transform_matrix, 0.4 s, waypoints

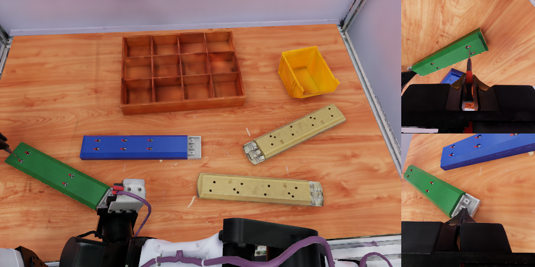R 172 192 27, 87 28 -39, 11 -91 -41, 0. L 281 429 120, 1 -2 -100, 82 57 0, 13. Camera 7 -1 697, 46 -2 -89, -1 -100 2
right matrix: 0.474 0.110 0.874 0.172 -0.315 -0.905 0.285 0.192 0.822 -0.410 -0.395 0.027; gripper: 0.000
left matrix: -0.567 0.823 0.008 0.281 0.823 0.568 -0.020 0.429 -0.022 -0.005 -1.000 0.120; gripper: 0.013

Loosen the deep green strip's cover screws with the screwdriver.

right matrix: 0.511 0.122 0.851 0.167 -0.224 -0.937 0.269 0.181 0.830 -0.328 -0.452 0.000
left matrix: 0.206 0.979 -0.004 0.278 0.978 -0.206 -0.014 0.432 -0.015 -0.001 -1.000 0.134; gripper: 0.000
